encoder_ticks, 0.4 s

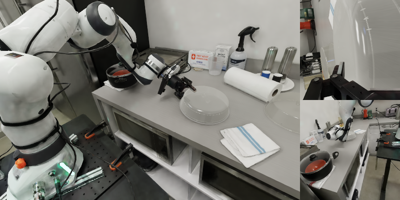R joints 30 71 -24 -76 -44 115 47, 667 -70 54, 3 -90 -43, 0 43 -90, 84. Camera 36 -470 562, 52 64 -56, 71 -69 -12
2386,2860,1774,1183,1544,3352,2581,84

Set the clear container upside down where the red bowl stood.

2388,2846,1776,1165,1546,3356,2574,84
